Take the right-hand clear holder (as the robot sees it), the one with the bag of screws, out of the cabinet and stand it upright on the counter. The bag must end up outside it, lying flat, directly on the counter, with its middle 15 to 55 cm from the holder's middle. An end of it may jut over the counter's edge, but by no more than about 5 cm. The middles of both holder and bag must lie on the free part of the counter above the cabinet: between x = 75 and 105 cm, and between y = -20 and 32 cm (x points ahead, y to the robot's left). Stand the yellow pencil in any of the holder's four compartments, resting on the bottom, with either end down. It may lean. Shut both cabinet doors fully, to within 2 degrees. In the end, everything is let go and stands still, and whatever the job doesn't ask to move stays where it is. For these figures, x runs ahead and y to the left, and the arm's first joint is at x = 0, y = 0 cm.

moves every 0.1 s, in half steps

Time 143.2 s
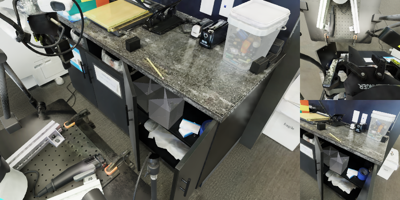C545 R432601387499600505425495567085e370502287

R519520515500504500492
R536538528500508498492
R555556540500512498494
R549552535498512498500
R555558538496514498492
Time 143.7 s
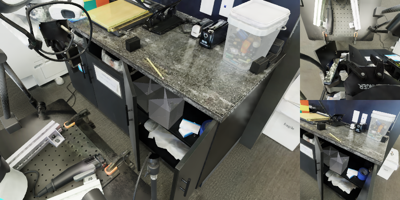C545 R437608391499600507428495570076e375499294

R559556546496514498492
R568558553498514496494
R557546546496512498500
R560550548496512498492
R564552550496512496492
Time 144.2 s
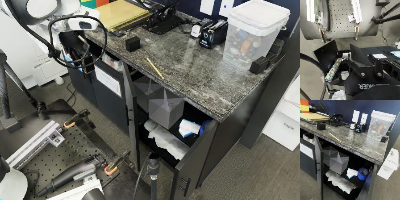C545 R446617397500600506434495575064e385495308

R570558555498514496494
R557548546498512496500
R560552550498512498492
R562554552498512496492
R568558557498514496494
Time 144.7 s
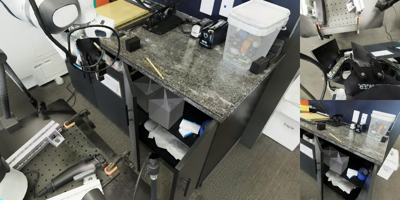C545 R455627404502600506439497579052e397494321

R558548548498512498500
R560552550498512498492
R564556554500512498492
R568562559500514496494
R558552550500512498500
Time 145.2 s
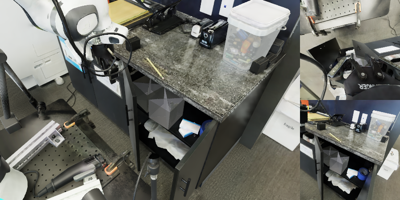C545 R464636411504600505445498584044e410497332

R560554550500512498492
R566556552500514498492
R574560555500514496494
R563552546500512496500
R563556548500512496492
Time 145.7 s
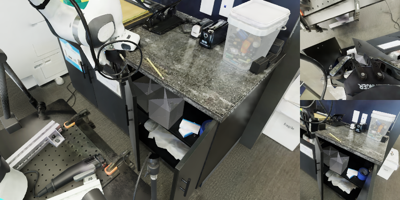C545 R473646417504600504452498588035e421504341

R566558552500512496492
R570562557500514496494
R560552550500512496500
R562556552500512496492
R564558554500512494492
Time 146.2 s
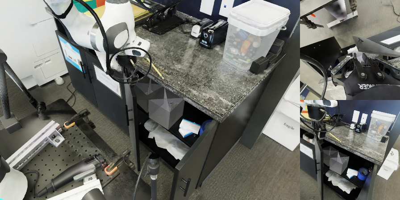C545 R482655424505600504458498591022e430512350

R570564557500514494494
R560552548500510494500
R554562550500512496500
R548570551498512496500
R544568549498512496500
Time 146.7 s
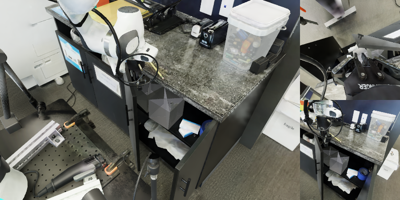C545 R489665431505600503465499594019e437522358

R530578550496514500500
R519586549496514502500
R513574541496512502500
R505574538496514504500
R501570536496516506500
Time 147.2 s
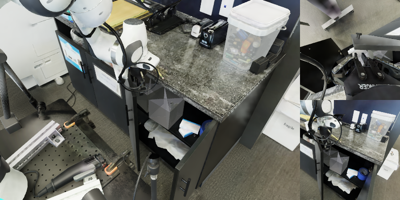C545 R490679437503600502472499596019e441533365

R490550525496516506500
R483532515496514506500
R474514506494512504500
R470500502496512504500
R462494499496514506500
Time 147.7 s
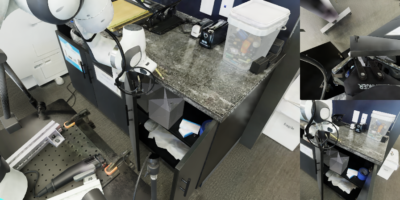C545 R486686439500600501478499598019e442538368

R451494491495516508500
R435492489495522510500
R421490490495528512500
R403488493495534512500
R392488498497538514500
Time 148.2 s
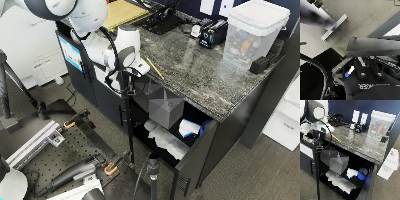C545 R476686439495600501492499600019e439536369

R384488502497542514500
R384486508499542514500
R391482516499542514500
R395480523501540514500
R400480529503540512500
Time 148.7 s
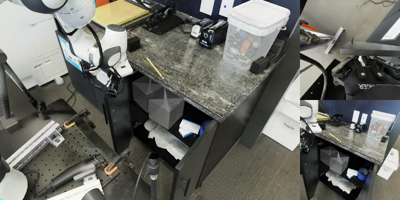C545 R457687443486599502516500599019e434534372

R404482535503538512500
R442488526504538506500
R479494519504538500500
R532502504503534492509
R570508491501530486509
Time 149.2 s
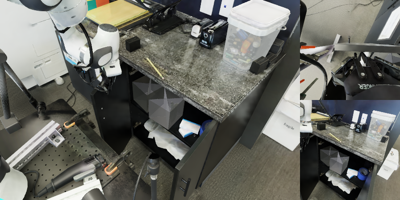C545 R450687447485599507536499593025e431534373

R591516486499528480506
R571514489499520484500
R570518495499518484508
R574518501501520482508
R590522500501522480508
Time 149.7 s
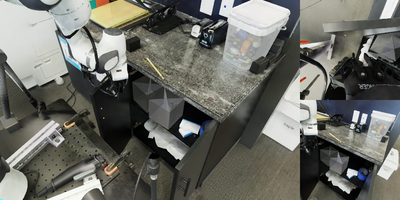C545 R465689443496600508547495588036e431536375

R574520503501518482500
R574528501503516484511
R578534501505516484511
R588542498509516481508
R570534499507512485500
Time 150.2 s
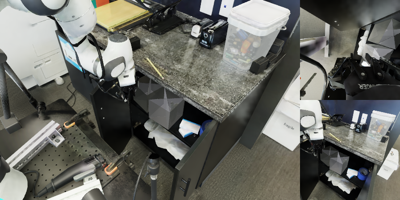C545 R479694441506599510554488583048e432541377

R566544497511510487513
R564552498515510487513
R574560493519512487514
R562552494515510491505
R562558502517508491513
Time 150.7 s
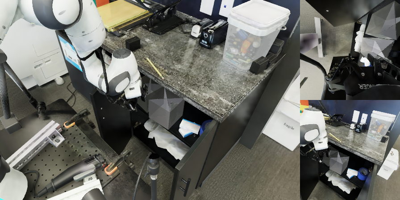C545 R489703437515598516558478579062e437550378

R561558512519506491513
R561558518521504488510
R549548517517504491500
R542546523513502491511
R534538530512500493511
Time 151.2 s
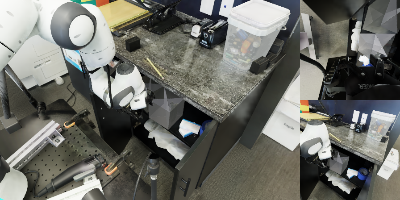C545 R498712436521595524559468574081e443561377

R531532536512500493509
R528528534512500495500
R526526528510500495500
R524522524510500495500
R524520522508500495500
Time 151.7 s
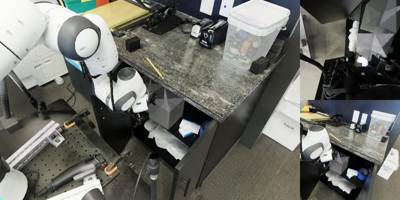C545 R501716440524593527558464573085e445568377

R522518523508500495500
R521518521508500495500
R519514519508500495500
R515510515506500498500
R513506513
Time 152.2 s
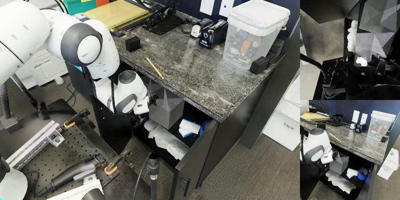C545 R502719441525592529558461572085e445572377

R511502513
R509500511
R509500511
R507502508
R506502504
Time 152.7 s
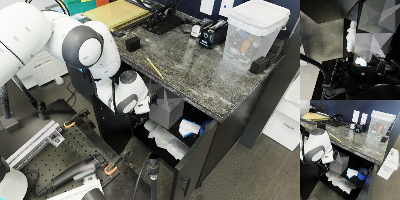C545 R503719442526592530558460571085e446573377

hold
hold
hold
hold
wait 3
R509508515502500498500
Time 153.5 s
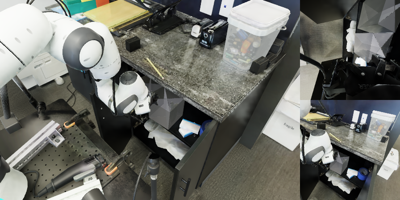C545 R504719443526592531558460571085e446574377

R518518529504498496500
R527530542506498496500
R532540550506498496500
R532546550504498496500
R531550548504498496500
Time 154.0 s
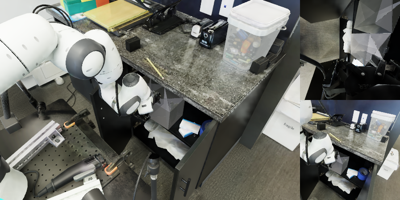C545 R508723449528589535556455570085e446582376

R525552540
R518552533
R514550527
R512548523
R509534519
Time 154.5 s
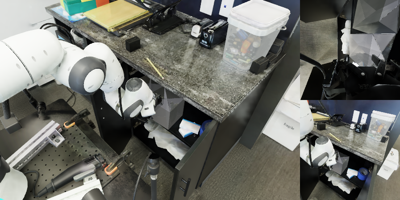C545 R511731453529588536556453569085e445593375

R507524514
R503512508492498503483
R498504504490498505483
R496498500488498507469
R494496498488500507479
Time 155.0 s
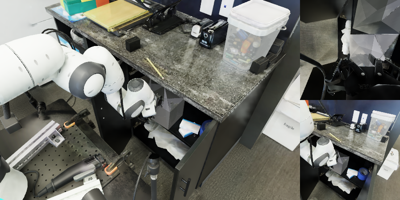C545 R512733454528589536556455569065e444597375

R492494495486500507466
R487494491484500507473
R483496487483500509465
R481496483483500511475
R481496479483502511467
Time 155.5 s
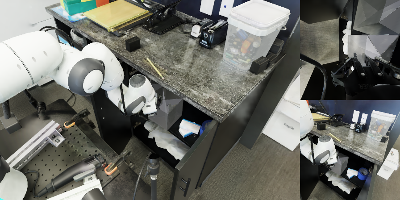C545 R511731455525591533557459571020e444595376

R482494477483502511476
R484496477485502509486
R500500500500500500500
R500500500500500500504
hold
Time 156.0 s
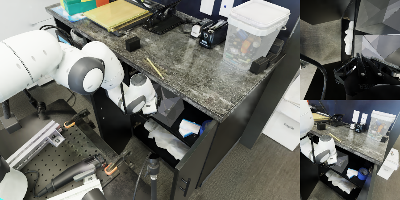C545 R510732454523592531559462571006e444594376

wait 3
R498502498
R496500494496500502500
R493496490494500502500
R491494489490500505500
R489492485488500505500
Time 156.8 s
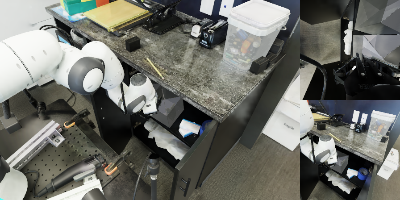C545 R510732454523592531558461571008e444594376

R489490483488500505500
R489488485488500505500
R489488485490500503493
R491490483490500503493
R491490483490500503495
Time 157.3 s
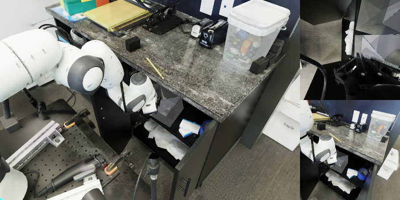C545 R509732454522593530559463572004e443593376

R495486486492500501500
R482476471490502503500
R467466458488504505500
R458454443487506509497
R453442433487506509497
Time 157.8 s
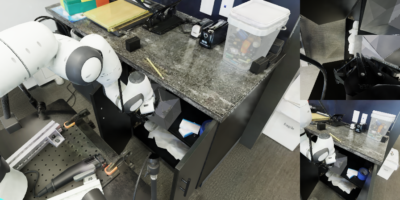C545 R505731448519595525560469574004e443586378

R458422415487508511497
R461408398487508511497
R464396382485510511497
R463388372485510513497
R463384368485510513497
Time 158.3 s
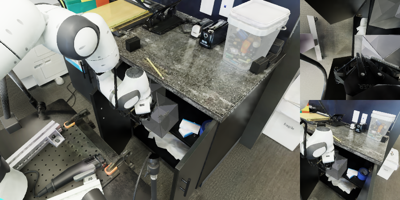C545 R499720430514598514566480572004e444566377

R461382366485508515497
R469374376487506515497
R480368385489506515497
R499356400493506511497
R512348411495506508497
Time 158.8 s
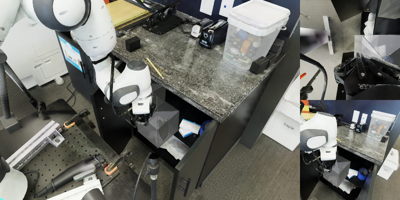C545 R497701408507600505571491570004e444542369

R520344420497506508497
R523344426499506508497
R520340440498504506497
R519338451
R512332471
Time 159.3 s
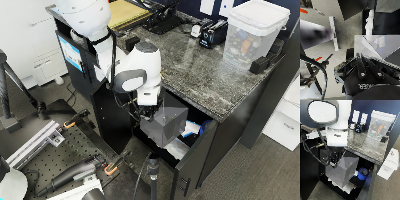C545 R502676395503600502575496566004e438522357

R509328483
R506324494
R506324496
R508324495
R512324493
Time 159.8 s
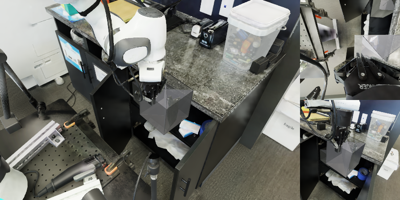C545 R503648394501600503574497568004e426507344

R514324493
R516324493
R516370495498502494497
R518414499498504494497
R522454500497504492497
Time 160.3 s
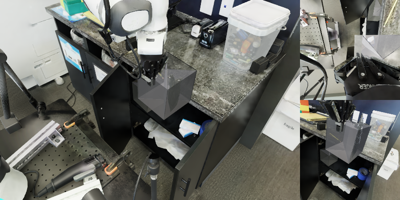C545 R502625393500600505574497567004e417499332

R524478500495502492497
R524486500495502492497
R524486500495502492497
R522486504496500494497
R521486507
